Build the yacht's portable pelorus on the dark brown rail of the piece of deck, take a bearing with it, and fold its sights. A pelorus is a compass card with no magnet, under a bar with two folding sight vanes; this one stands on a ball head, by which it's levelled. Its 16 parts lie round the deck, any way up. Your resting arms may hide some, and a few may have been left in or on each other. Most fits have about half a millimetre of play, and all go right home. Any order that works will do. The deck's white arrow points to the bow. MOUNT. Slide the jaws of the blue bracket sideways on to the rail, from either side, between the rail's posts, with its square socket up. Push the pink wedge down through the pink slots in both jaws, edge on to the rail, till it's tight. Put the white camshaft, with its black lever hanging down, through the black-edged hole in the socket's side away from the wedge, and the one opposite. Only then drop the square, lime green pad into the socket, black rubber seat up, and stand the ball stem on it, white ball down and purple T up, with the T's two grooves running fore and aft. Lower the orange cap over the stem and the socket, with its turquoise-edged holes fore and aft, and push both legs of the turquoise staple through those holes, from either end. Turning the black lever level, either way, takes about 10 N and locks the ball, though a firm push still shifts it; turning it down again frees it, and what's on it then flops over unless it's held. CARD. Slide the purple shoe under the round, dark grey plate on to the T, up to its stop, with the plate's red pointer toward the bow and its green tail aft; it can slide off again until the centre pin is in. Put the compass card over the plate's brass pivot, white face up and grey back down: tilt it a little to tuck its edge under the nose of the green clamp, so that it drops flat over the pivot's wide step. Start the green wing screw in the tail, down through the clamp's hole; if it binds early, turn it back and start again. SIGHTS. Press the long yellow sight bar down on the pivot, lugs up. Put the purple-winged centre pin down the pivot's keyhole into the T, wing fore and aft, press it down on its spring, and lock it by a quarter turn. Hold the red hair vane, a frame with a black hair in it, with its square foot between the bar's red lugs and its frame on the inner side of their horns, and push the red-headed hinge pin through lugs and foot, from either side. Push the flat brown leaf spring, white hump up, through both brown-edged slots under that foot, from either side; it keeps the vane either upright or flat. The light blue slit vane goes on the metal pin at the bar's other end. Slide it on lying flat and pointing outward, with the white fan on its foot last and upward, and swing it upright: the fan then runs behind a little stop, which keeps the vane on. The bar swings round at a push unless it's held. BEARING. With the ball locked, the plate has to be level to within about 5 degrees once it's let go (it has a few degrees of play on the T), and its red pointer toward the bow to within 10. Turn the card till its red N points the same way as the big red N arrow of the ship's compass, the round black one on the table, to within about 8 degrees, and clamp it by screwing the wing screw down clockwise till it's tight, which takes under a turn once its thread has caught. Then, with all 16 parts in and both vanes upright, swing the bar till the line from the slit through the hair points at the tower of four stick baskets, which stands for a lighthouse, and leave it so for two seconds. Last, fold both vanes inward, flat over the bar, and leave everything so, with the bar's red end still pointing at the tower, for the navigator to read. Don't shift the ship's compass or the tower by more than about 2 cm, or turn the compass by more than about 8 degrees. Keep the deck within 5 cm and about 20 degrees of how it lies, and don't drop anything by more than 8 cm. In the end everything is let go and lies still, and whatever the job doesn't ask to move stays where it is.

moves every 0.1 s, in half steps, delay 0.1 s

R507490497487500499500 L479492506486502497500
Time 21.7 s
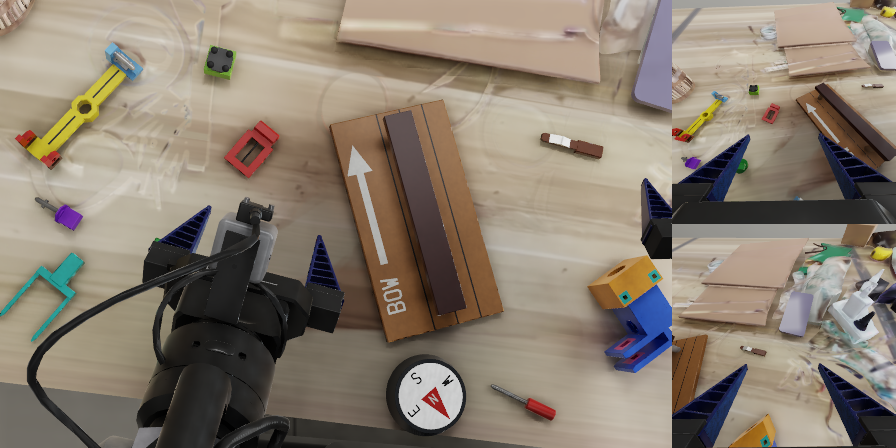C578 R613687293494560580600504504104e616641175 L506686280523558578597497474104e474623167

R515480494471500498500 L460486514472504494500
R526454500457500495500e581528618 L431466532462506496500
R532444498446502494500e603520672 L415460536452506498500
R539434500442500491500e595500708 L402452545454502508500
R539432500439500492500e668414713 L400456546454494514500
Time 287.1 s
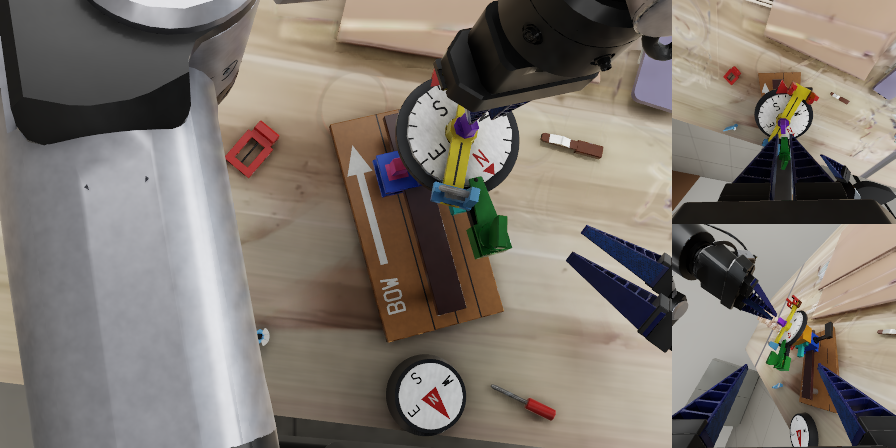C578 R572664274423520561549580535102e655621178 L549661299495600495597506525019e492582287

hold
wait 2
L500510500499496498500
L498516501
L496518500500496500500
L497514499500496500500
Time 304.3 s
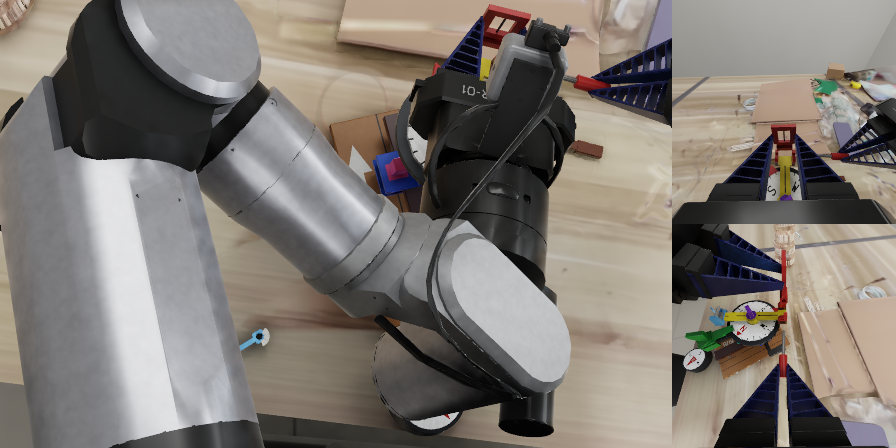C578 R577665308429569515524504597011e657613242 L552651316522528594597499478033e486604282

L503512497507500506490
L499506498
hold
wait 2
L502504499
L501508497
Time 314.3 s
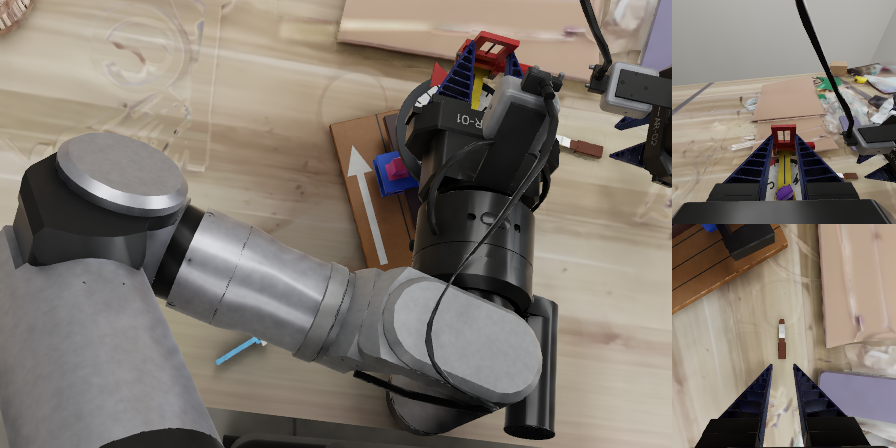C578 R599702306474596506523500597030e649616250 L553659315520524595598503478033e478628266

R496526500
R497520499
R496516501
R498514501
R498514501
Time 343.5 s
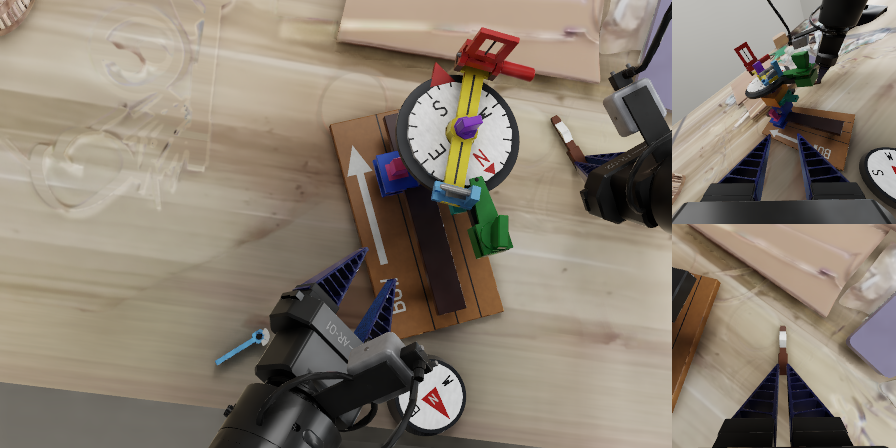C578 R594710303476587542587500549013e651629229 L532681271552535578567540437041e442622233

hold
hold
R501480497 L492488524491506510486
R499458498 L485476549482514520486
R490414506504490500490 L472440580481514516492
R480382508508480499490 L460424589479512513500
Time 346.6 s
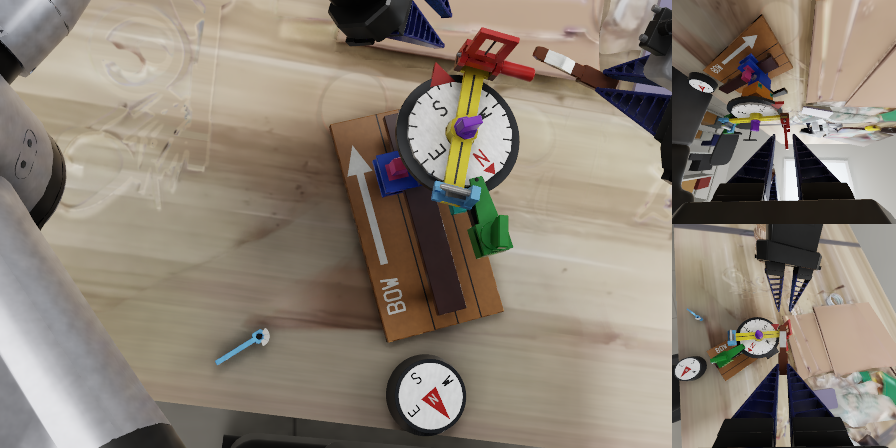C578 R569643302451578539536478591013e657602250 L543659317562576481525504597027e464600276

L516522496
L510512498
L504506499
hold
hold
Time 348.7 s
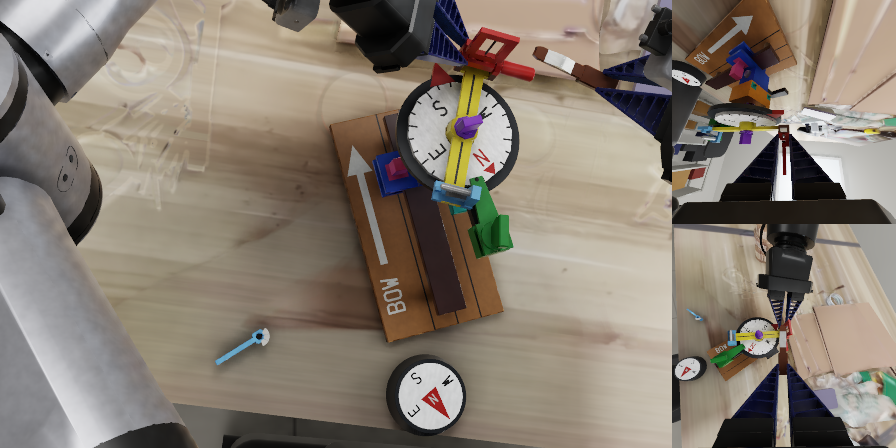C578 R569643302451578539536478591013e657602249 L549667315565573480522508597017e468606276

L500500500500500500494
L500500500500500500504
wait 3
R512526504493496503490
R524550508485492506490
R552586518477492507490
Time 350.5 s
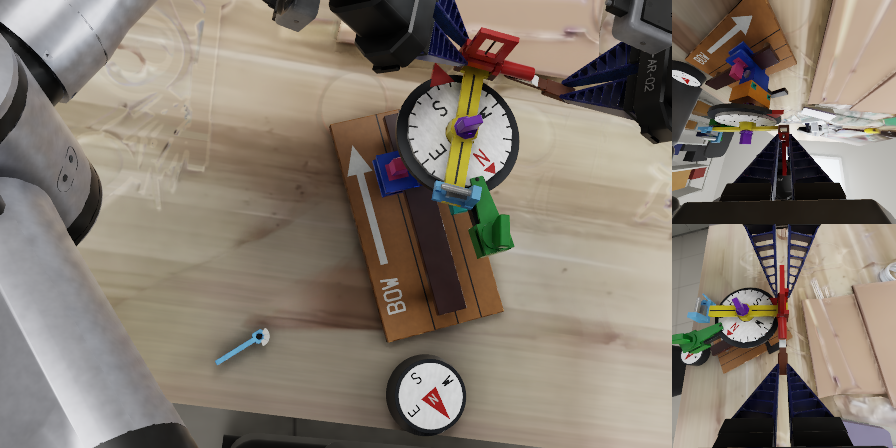C578 R573672309440580507522508597013e650612252 L549667315565573480522507597017e468606276

hold
R496498501501500497490
R494498502500500496490
R489496500
R493498498
R494498500
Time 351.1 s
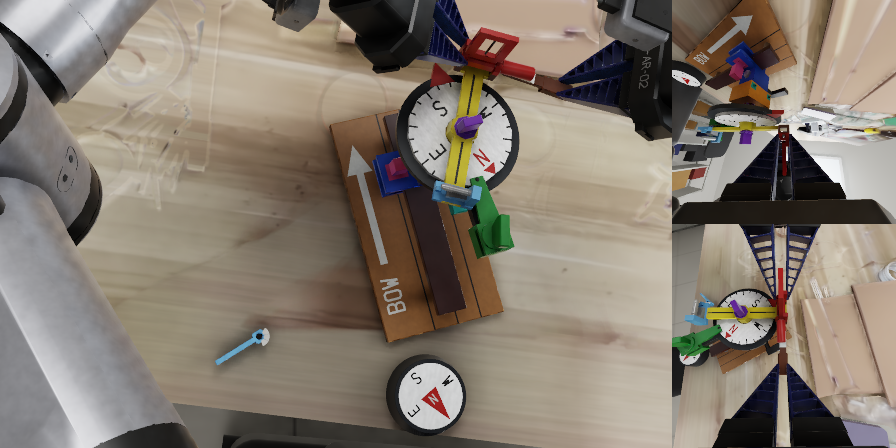C578 R572672310442581508523507597013e649611253 L549667315565573480522507597017e468606276

R494498500
R494500500
R494500500
R494498500499498496490
R492496501498498494490
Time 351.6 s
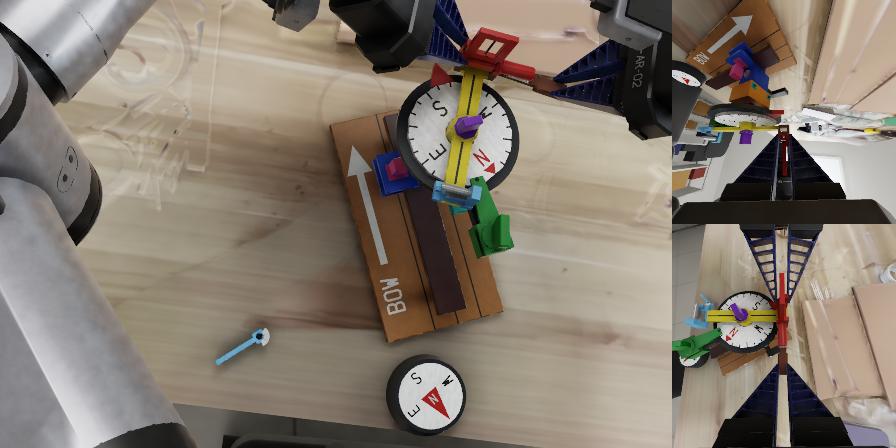C578 R571671310442581507522507597013e648611254 L549667315565573480522507597017e468606276

R493494503499500492490
R493494503499500492490
R494496502
hold
hold
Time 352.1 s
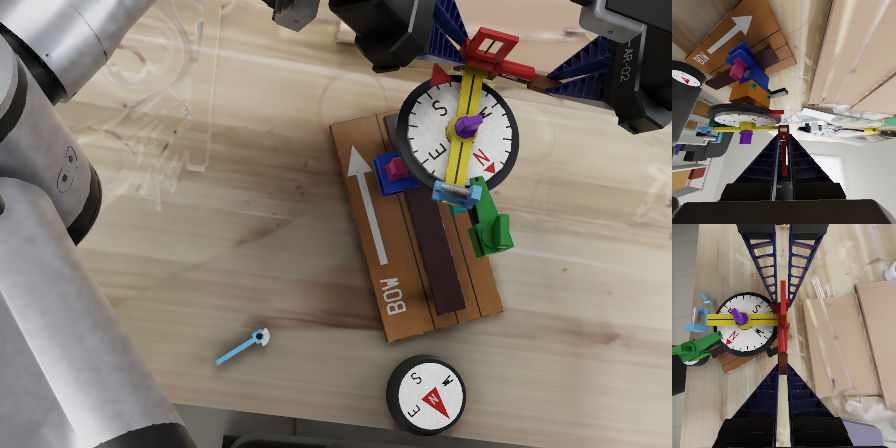C578 R569671310446584506522507597013e645610257 L549667315565573480522507597017e467606276

hold
R496498501499500498490
R493498503500498496490
R493498503
R494498502
R494500502
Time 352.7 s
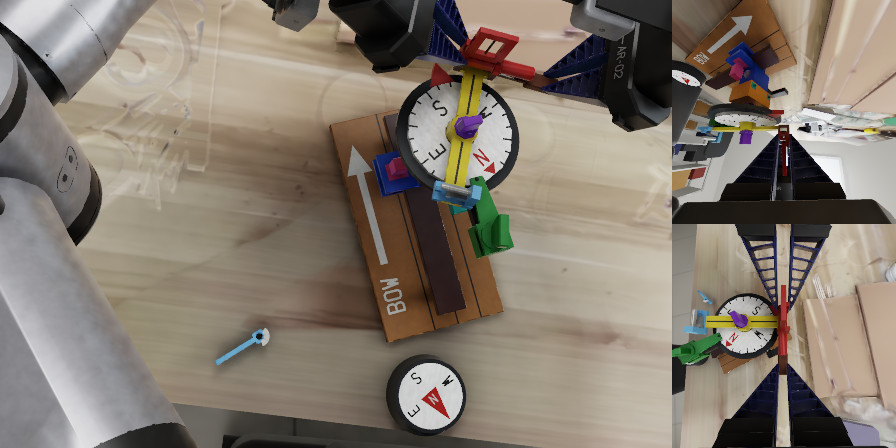C578 R568670311448585506521507597013e644609258 L549667315565573480522507597017e467606276

R492500501
R490498502
R488498503
R488500503
R488500503
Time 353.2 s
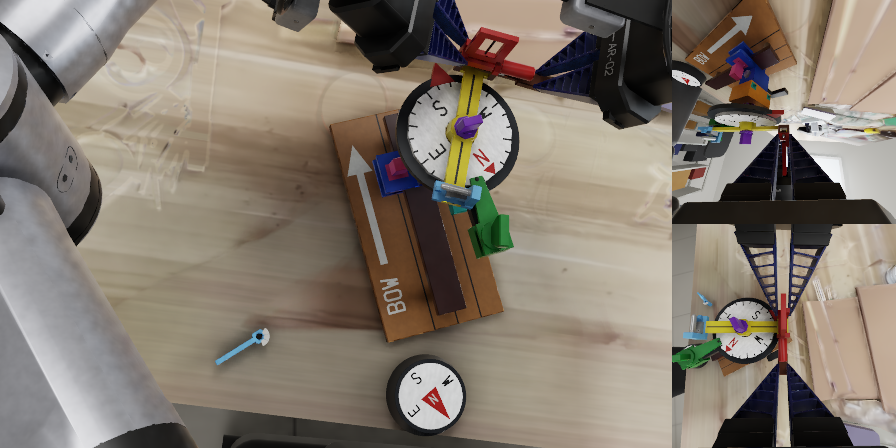C578 R566670311448585506521506597013e643609259 L549667315565573480522507597017e467606276

R488500503
R490500502
R490500502
R490500502
R493500503
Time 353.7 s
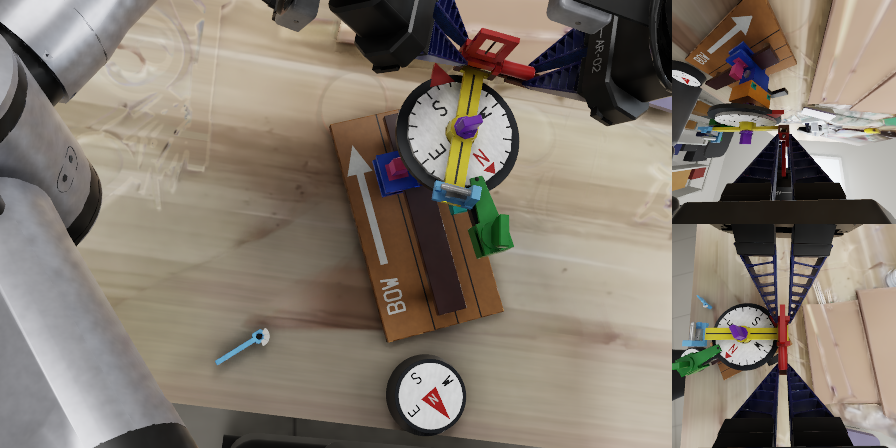C578 R563670312448585506521506597013e641610260 L549667315565573480522507597017e467606276

R494500502
R494500502
R492500501
R494500500
R494500502
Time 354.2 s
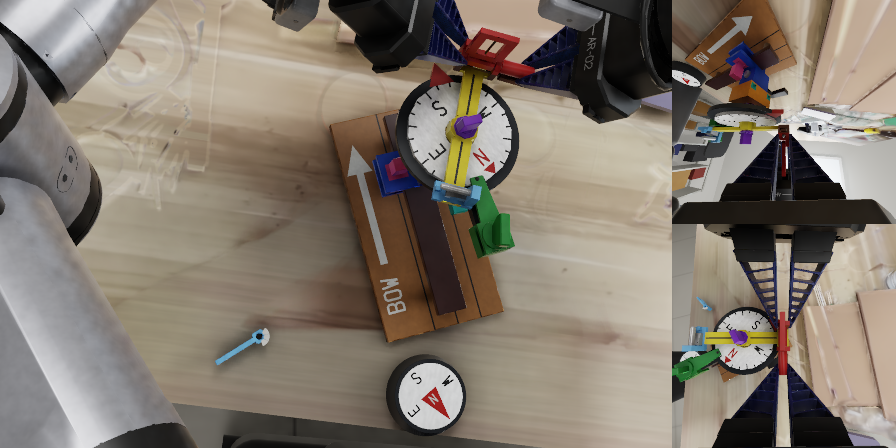C578 R562670312448585506521506597013e640610261 L549667315565573480522507597017e467606276

R494500502
R494500502
hold
hold
R500500500
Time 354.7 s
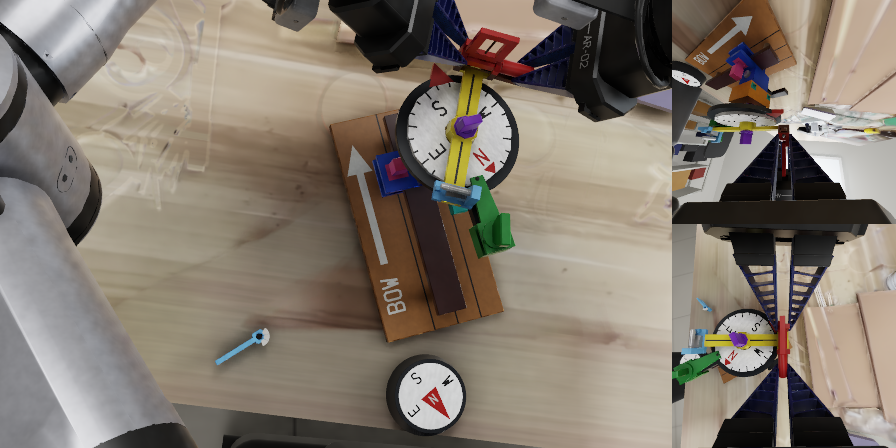C578 R561670312448585505521507597013e639610261 L549667315565573480522507597017e467606276

hold
hold
hold
R500500500500500500514
R500500500500500500508
R500500500500500500506
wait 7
L500500500500500500514
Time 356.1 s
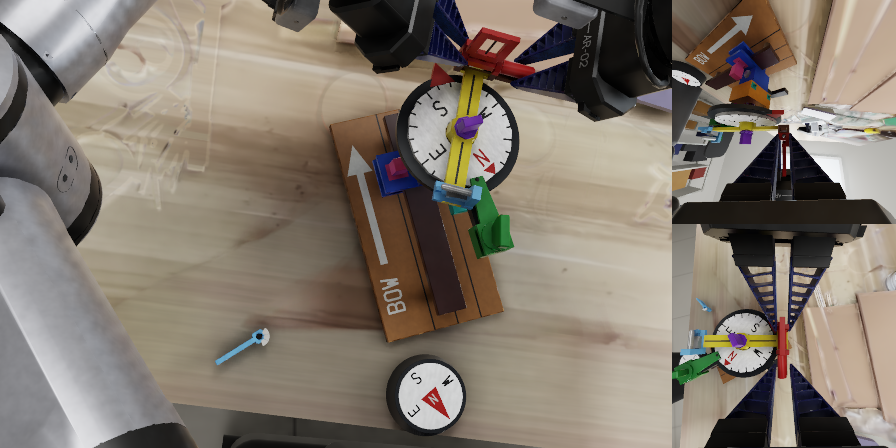C578 R561670312448585506521506597021e639610261 L549667315565573480522507597017e468606276

L500500500500500500508
hold
hold
hold
hold
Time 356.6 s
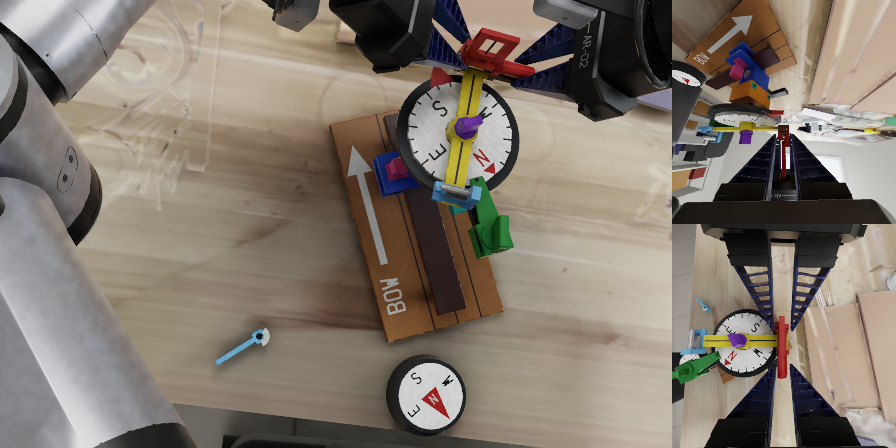C578 R561670312448585506521506597021e640609261 L549667315565573480522507597025e467605275

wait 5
R510482498 L488484503
R518462497 L476468505499500503500
R535454464496492506500 L449470490498486529500
R543458425490482513500 L429482468495474553500
R543476414488482513500 L427506434495474562500
R536484421488484513500 L431528418493474565500
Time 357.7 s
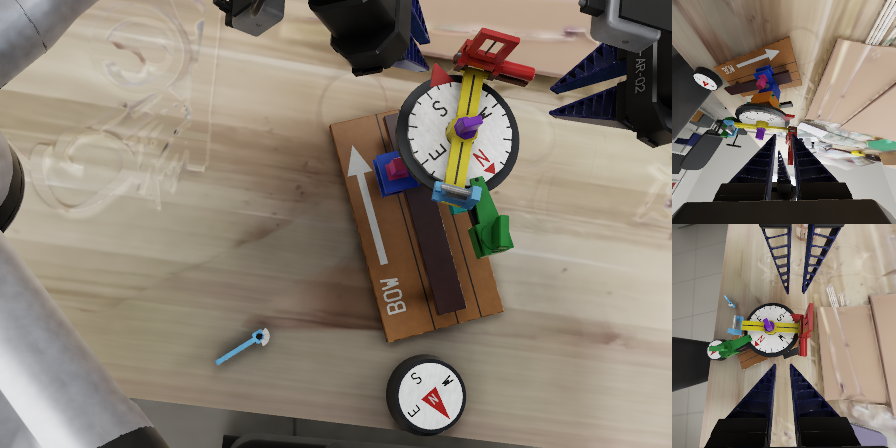C578 R567662301443582496512513598021e647607257 L537663311546587484505515599025e460596274

R527490438491486510500 L435544405492478561510
R524492456494490507500 L438548404494480556510
R511494478497496503500 L440554403493480552506
R507498495 L445556404494480550500
L449560404495482547500
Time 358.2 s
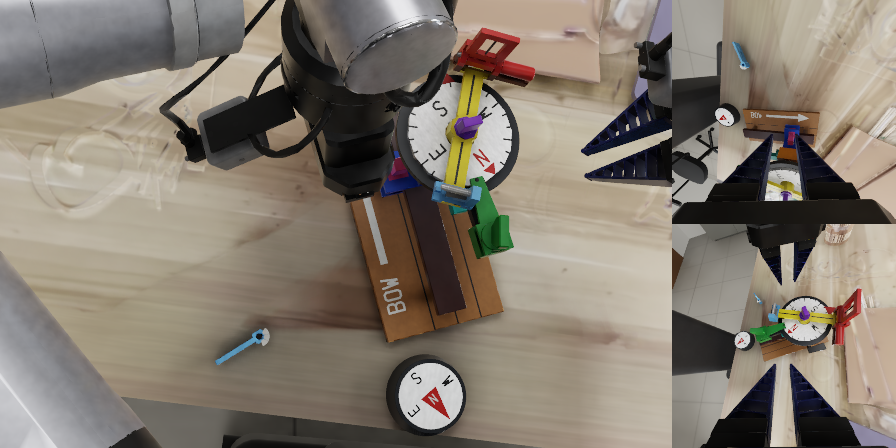C578 R572660289439578485502521598021e654608250 L520675288500599483472516595034e459590275

R503500503 L453562403494484543500
R504500505 L455564404494484539500
R503500503 L457566403493484537500
R503500503 L464560413494488533500
L469552426496490527500
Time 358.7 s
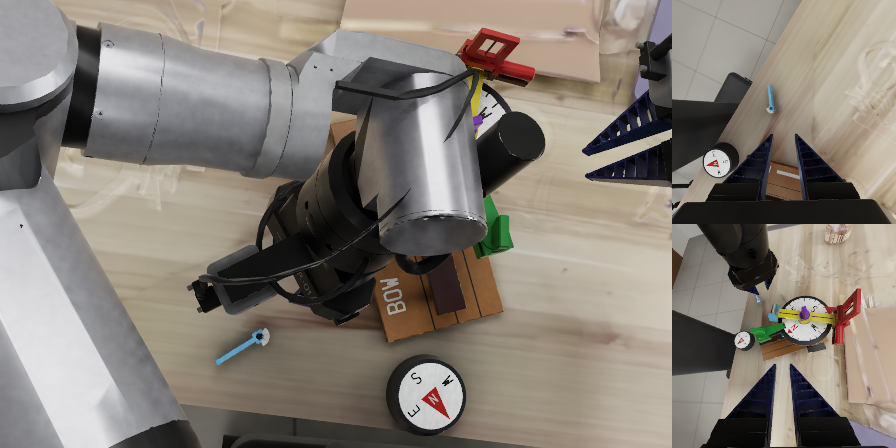C578 R572660289439578485502520598021e654608250 L509691264468592476453506588034e469601278

L476538449497490520500
L481528462497492514500
L490516485500496506500
L495506493
hold
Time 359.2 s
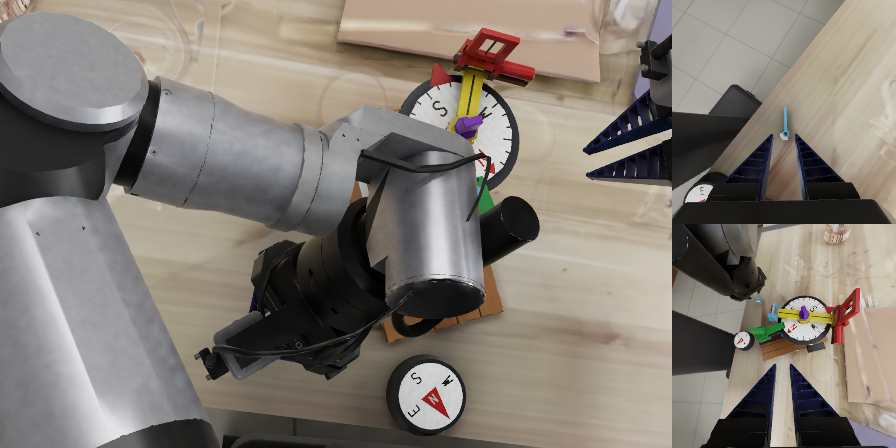C578 R572660289439578485502520598021e654608250 L505699253458586472447502585034e474609277

hold
hold
hold
L493514498501500502484
L487528494503500501484
L486534493502500499490
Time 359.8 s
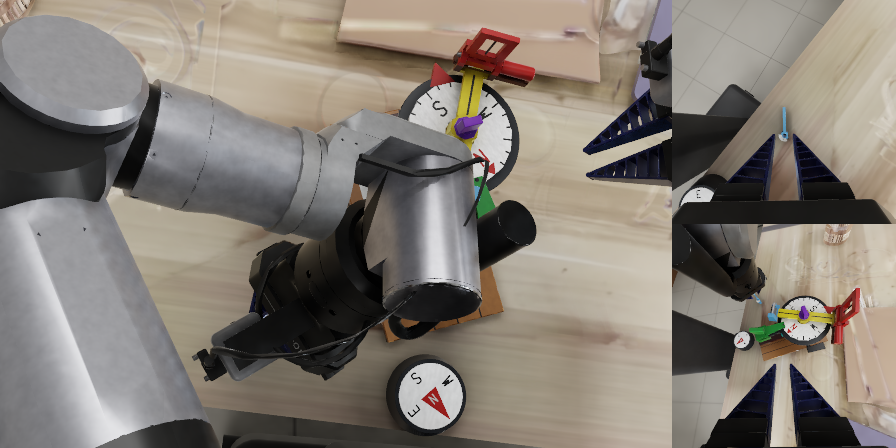C578 R572660289439578485502520598021e654608250 L504701253457586473448500585024e473610277

L488528492
L490522496
L492518497
L495512498
L497510499
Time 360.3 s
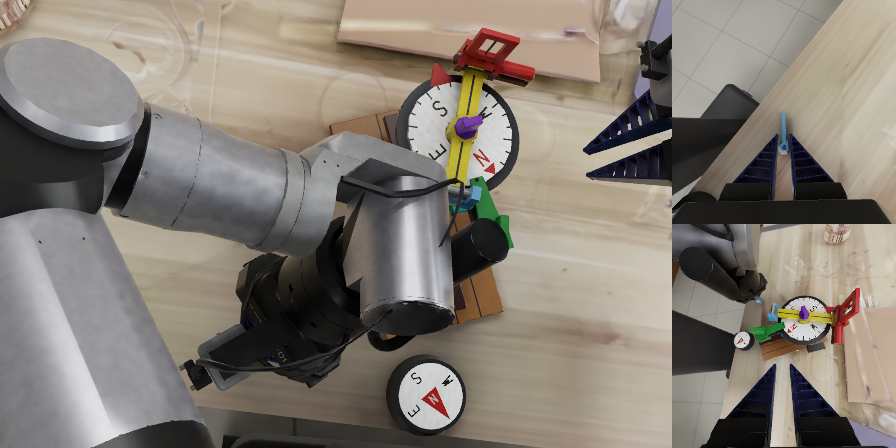C578 R572660289439578485502520598021e654608250 L501706252457587474447500585018e472613275

L497512499
L497512499502498499500
L499508498
L497506499
L497508499
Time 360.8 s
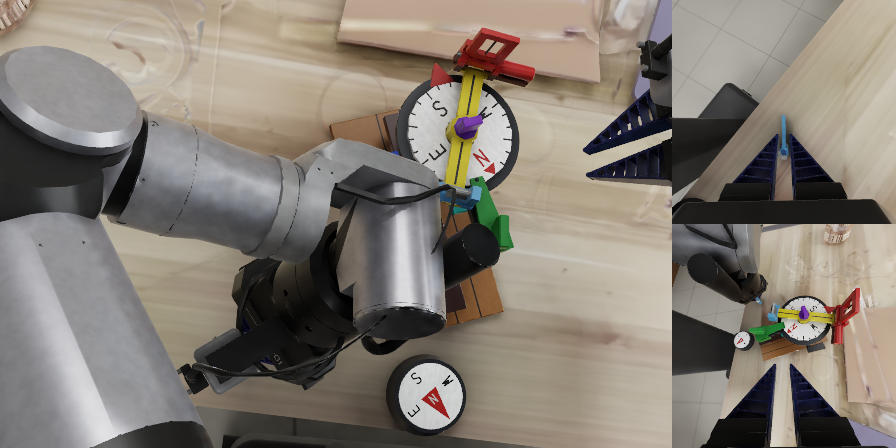C578 R572660289439578485502520598021e654608250 L501709251458587474447500585018e472614274

L497506499500500500482
L500502500500500500482
L500502500500500500494
hold
hold
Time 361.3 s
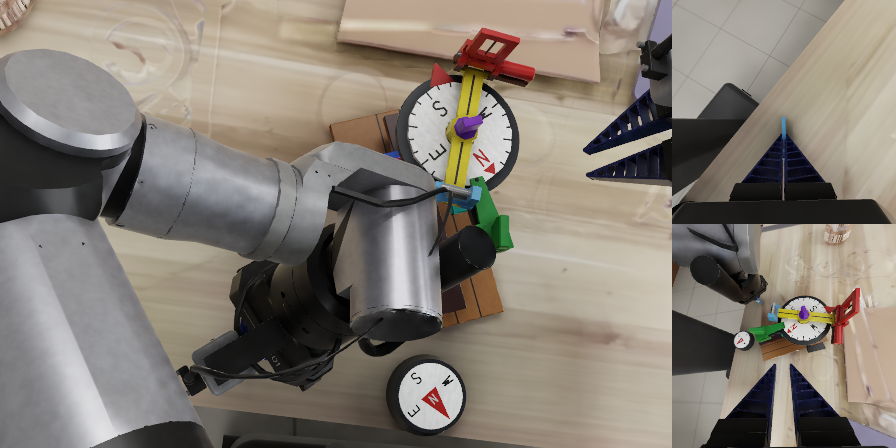C578 R572660289439578485502520598021e654608250 L500709251458587474447500585005e471613274

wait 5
R477488496499508503514 L503480501
R454476492497514503514 L503458501
R421466486494522507508 L509440518496474480496
R396464481492528507500 L516434530493448462496
R385478475492530507500 L517440543495436455496
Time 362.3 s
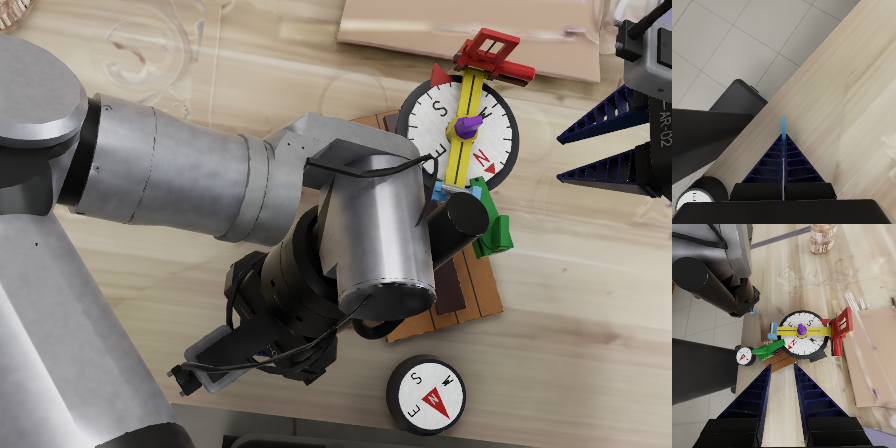C578 R562655289435576493517524595034e652609252 L501701252470589467437507577005e464607272

R382490474493530509500 L522448539493434451496
R381496470491530510500 L517450543494430453496
R381496470490530508500 L516450545494430453496
R395496473492526507500 L513452544494432453496
R411496475492522507500 L510454546493430455496
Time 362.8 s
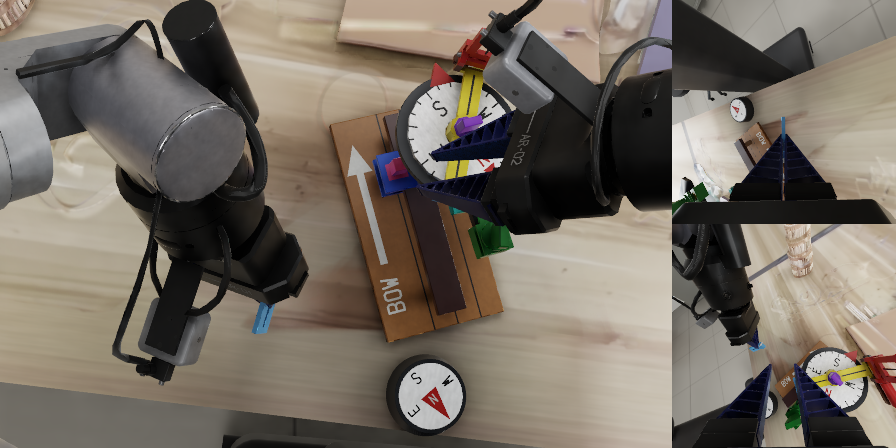C578 R533653285430571509544533583034e640615257 L507686262534585461416546528005e439589254

R434498481493516505500 L509454544491430456496
R450500481497510503500 L509454544492432454496
R474500489 L506454543492432454496
R489500487 L504456542490430454496
R495500493 L505456541489432455496
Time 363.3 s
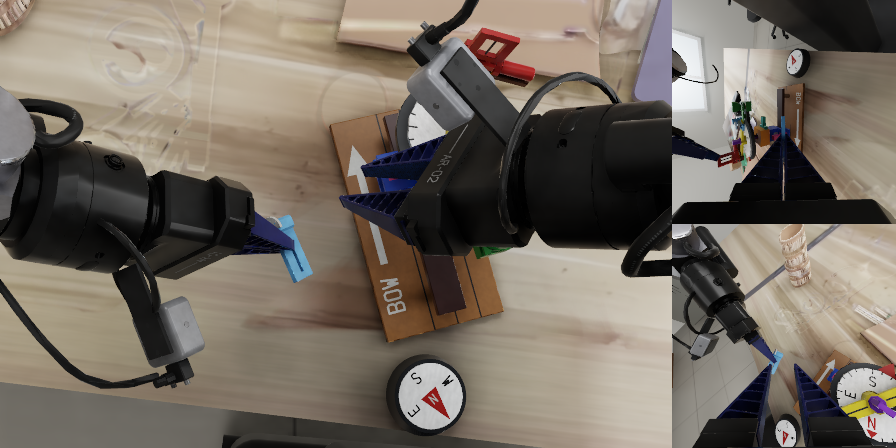C578 R521652282429569515553537576034e630620260 L512672273583556494444580477005e431584236

R495500493 L507456538489432455496
R495500493 L509456533492440458496
R496500495 L503456535493442462496e508578363
R499500496 L498468527493458472496
L503474518498472479496
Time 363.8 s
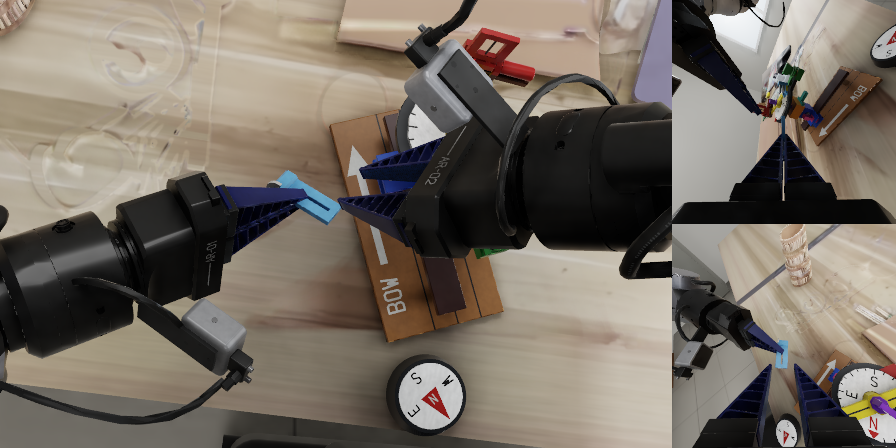C578 R521652282429569515553537576034e629620260 L514662282590525537495588453005e430597213

L502486510500486489496
L500496504
L500498504
hold
hold
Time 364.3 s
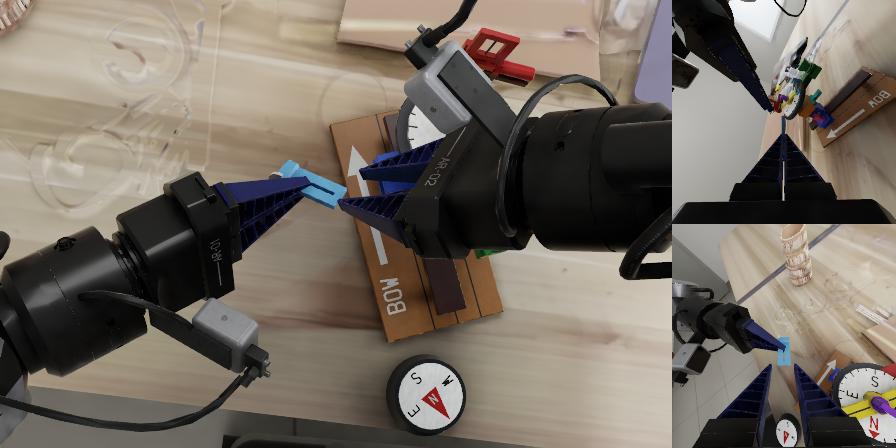C578 R521652281429569515552537577034e629620260 L514659284587519545505588453005e431601206

hold
R490512502
R483522505498498501500
R485524506
R488518507
R487514505
R489512504
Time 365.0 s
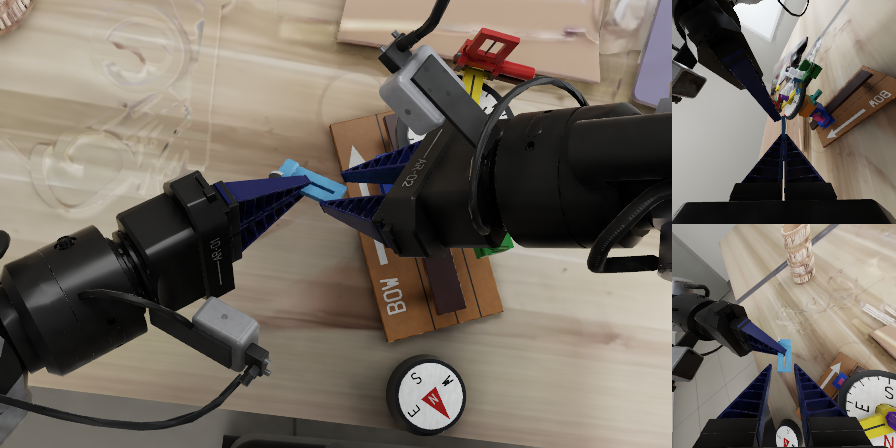C578 R517657282429569513551538577034e627622260 L514659284587519545505588453005e431601206

R495508504
R495508504
R491508506
R491510506
R491510506
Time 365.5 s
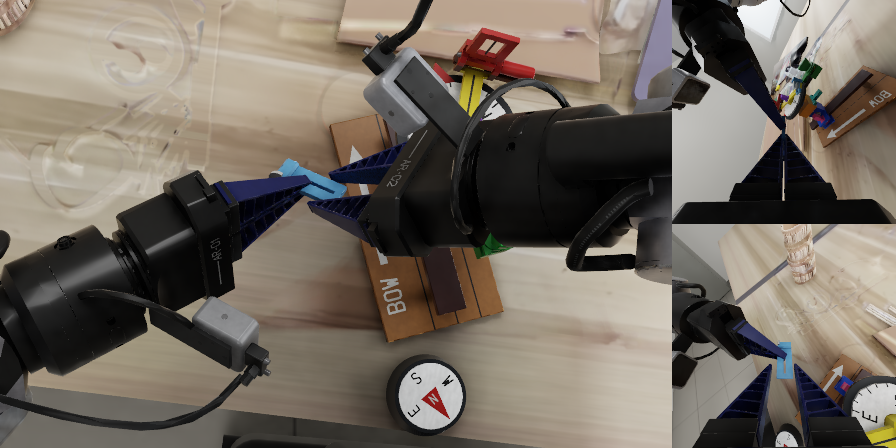C578 R515659282429569513551538577034e625623259 L514659284587519545505588453005e431601206

R495506504
R497502503
hold
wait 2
R500500504
R500500504
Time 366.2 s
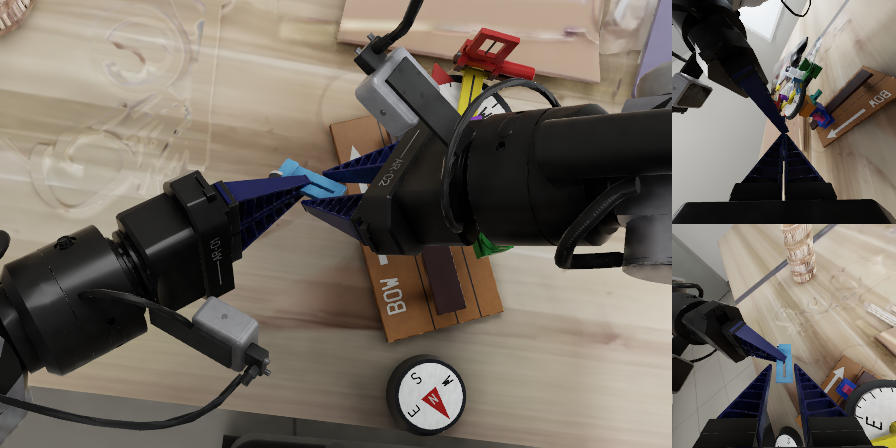C578 R514660283429569513552538577034e624623259 L514659284587519545505588453005e431601206

R500498504501500502466
R501498502501500502466
R500500500500500500479
R500498500500500500480
R500498500500500500480
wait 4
L499500498500500500514
L499500498500500500508
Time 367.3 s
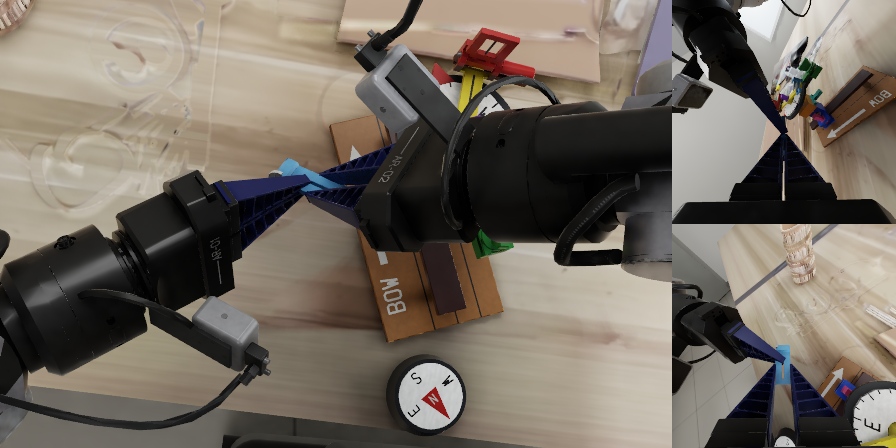C578 R514660283429569513551538577021e624623259 L514659284587519545505588453006e431601206

L500500500500500500505
R501502504
R501502504
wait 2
L486496493
L475494486
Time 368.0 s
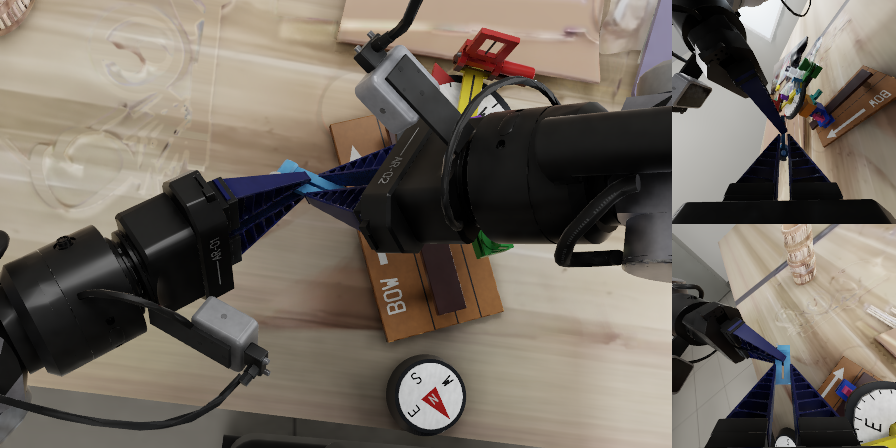C578 R514660283429569513551538577021e624623260 L514659284587519545505588453013e431601206

L471496486
L482498492e507504474
L487500494e510510470
L485496495
L484498493
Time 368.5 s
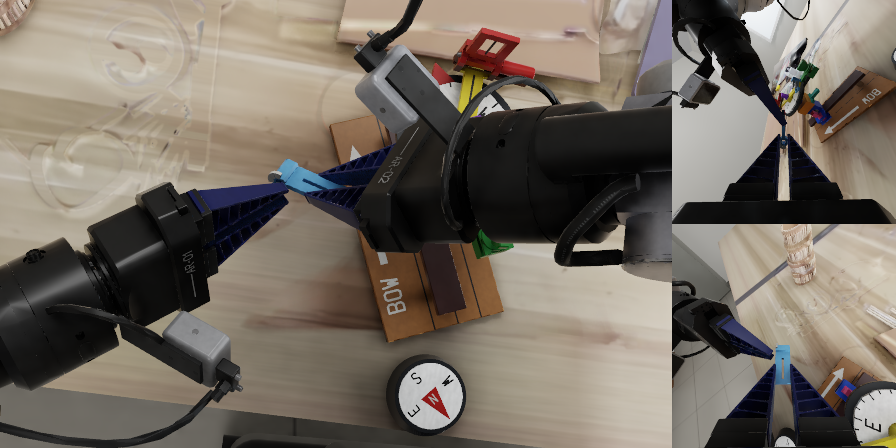C578 R514660283429569513551538577021e624623259 L509658281587519545505588453013e432600201

L487498494
L490498496e511512474
L490498496e513516469
L486498497
L490500496
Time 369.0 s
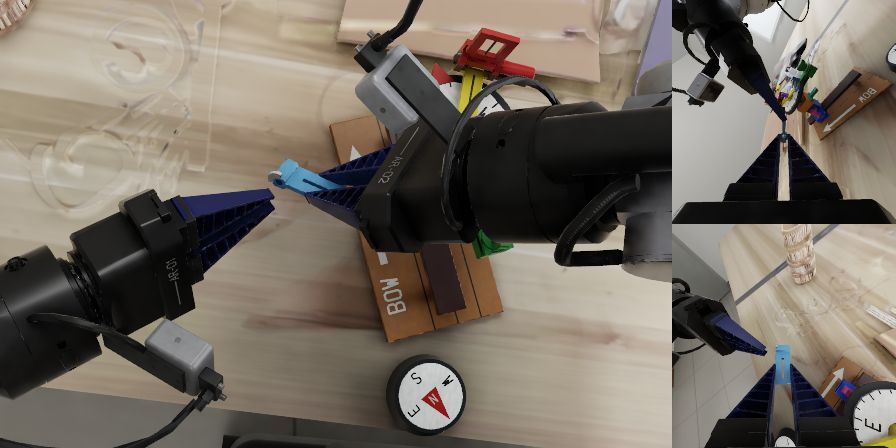C578 R514660283429569513551538577021e624623259 L507657280587519545505588453013e434601197

L495500498
Le506508489
Le506508489
hold
hold
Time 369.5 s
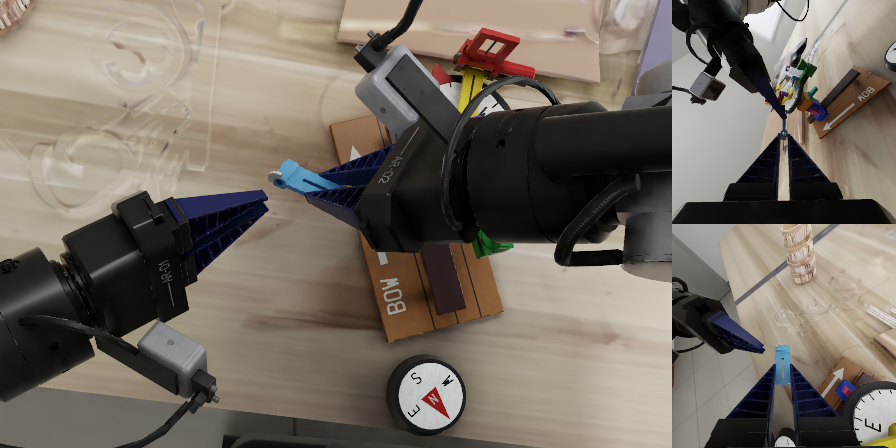C578 R514660283429569513551538577021e624623259 L506657280587519545505588453013e435602195

hold
hold
hold
hold
hold
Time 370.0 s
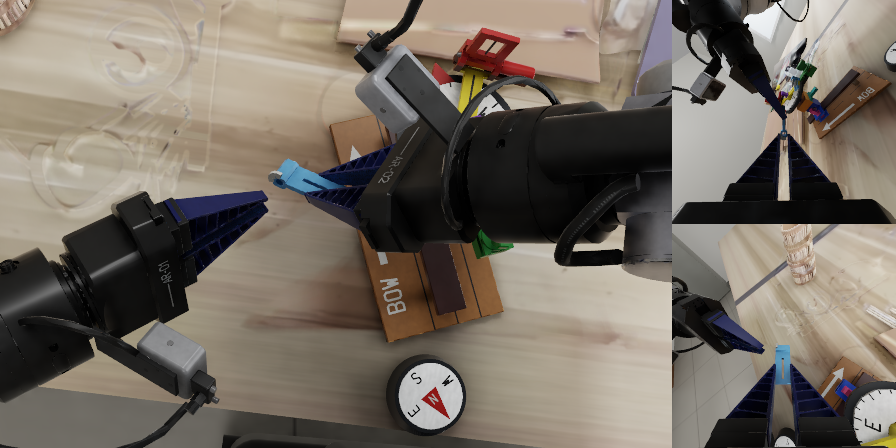C578 R514660283429569513551538577021e625623259 L506657280587519545505588453013e435603195

R528496506503504501490 L504500505517508504514
R556490512505508502490 L510498509533516508514
R589484518508514503490 L516496518554524511509
R608478522509516505490 L519496520566530515500
R619478524509518505490 L518498525571532515500
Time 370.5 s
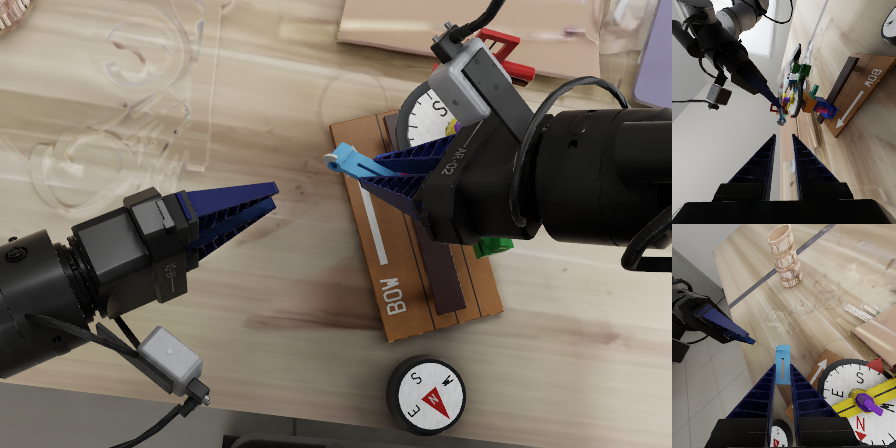C578 R528658287429567522557536574021e637622253 L508657281592513537494598481026e437610199

R618478522509516505490 L518496525571534515500
R618478522510516504490 L518496525571534515500
R619478524510518504490 L518496525573532516500
R602482520508516503490 L521496526572532514500
R589486518506514504490 L523496525572534512500
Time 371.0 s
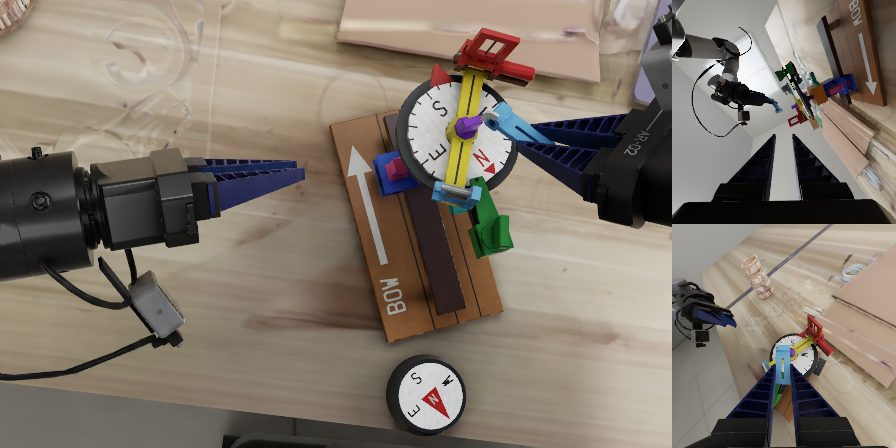C578 R559653294431562538566532568021e661614235 L513656286598510514484586548027e442623215

R565488513505510502490e540452454 L525494525571536511500
R550492508503508501490e530458467 L525494525572536508500
R522494500 L525494525571536504500
R506500500 L527494526570536502500
L529496525571538500500
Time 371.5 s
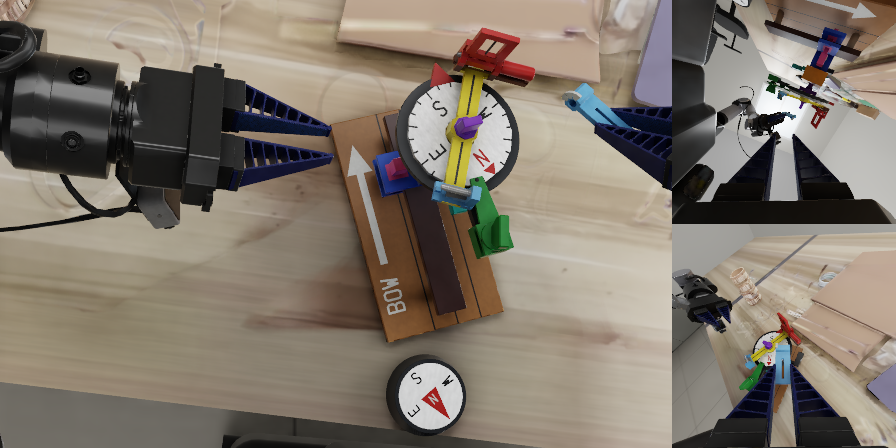C578 R572650297433559545571531564021e669605225 L519656291598517490503536593027e448627236

L529496525571538500500
L529496525568540499500
L529494523568542497500e536468585
L531494524566544493500e540460585
L526500522564546494500
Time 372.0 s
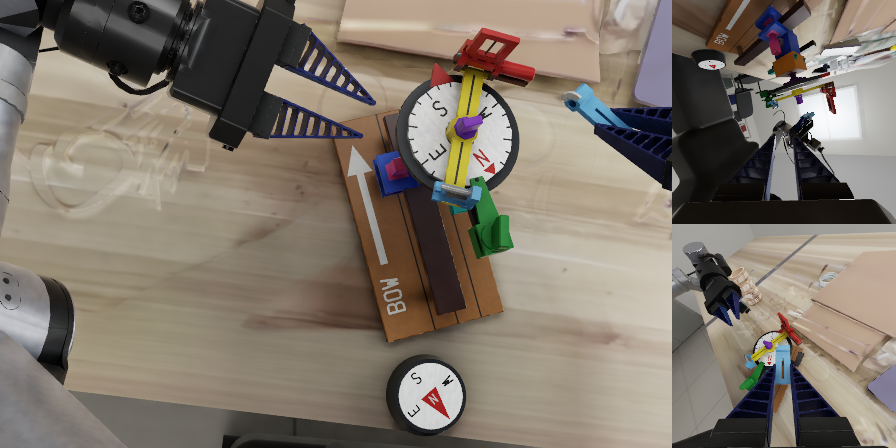C578 R572650297433559545570531564021e669605225 L526655296591529469538473588027e459624257

L529500523564546494500
L529496525564546494500
L529496523564548492500
L526496522562550493500e547444554
L526498522560552494500e550440549
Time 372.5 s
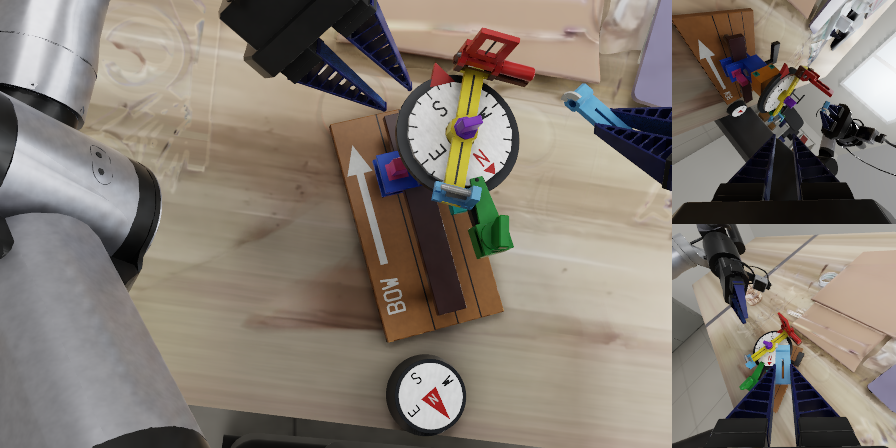C578 R572650297433559545570531564021e669605225 L533656301576546454563430535027e472614274

L522502523559554496500
L524502523556556495500
L523498521556558495500
L521498520555560498500
L523498521555562498500
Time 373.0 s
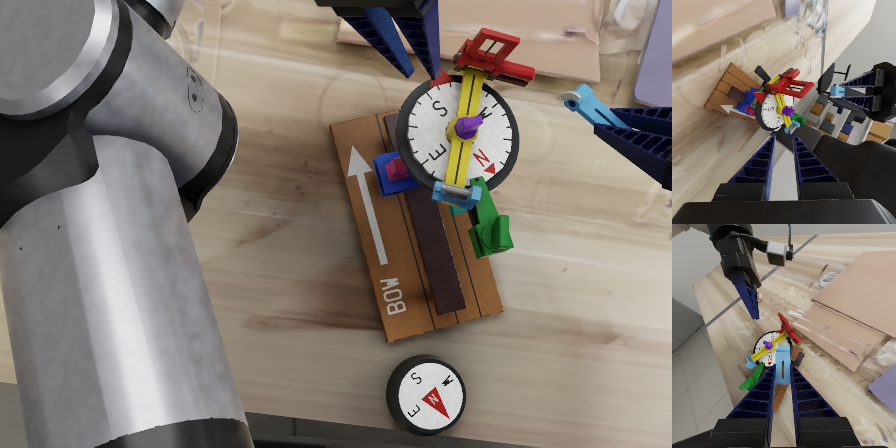C578 R572650297433559545570531564021e669605225 L538657307554568451558427463027e484602283

L523498521553562498500e516456513
L521498520554562500500e504456511
L513502521553564503500
L520500518552566501500
L523498519554564500500
